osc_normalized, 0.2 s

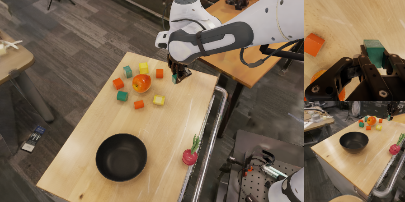R 518 -259 79, 0 0 -100, -80 60 0, 24. Camera 371 396 817, 22 -56 -80, -93 -36 0

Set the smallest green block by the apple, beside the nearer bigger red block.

[0.076, 0.006, -0.024, 0.000, 0.000, 0.000, 1.00]
